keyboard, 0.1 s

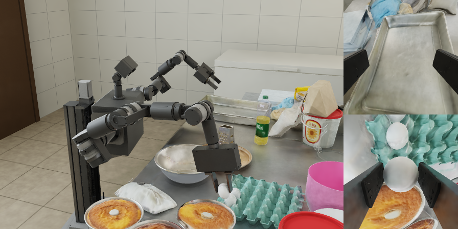R 186 688 1114, 24 96 -13, 86 -27 -44, 43. L 294 613 2246, 77 62 -16, -32 15 -93, 86. Base. Head 0 44. Camera 806, 0 34 94, 100 0 0

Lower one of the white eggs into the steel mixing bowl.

R> a1 r6 w1 l1 x3
